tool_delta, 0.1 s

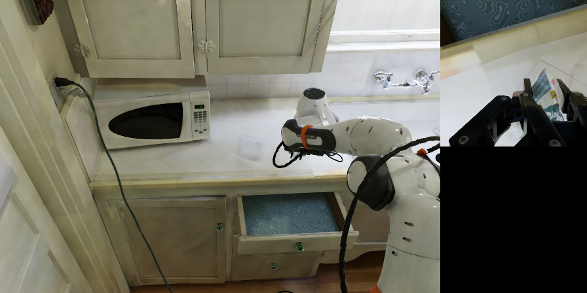R 303 976 979, 1 99 16, -97 -3 23, 32. Camera 1064, 0 69 73, 100 0 0

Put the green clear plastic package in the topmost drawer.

R553503488499499500469
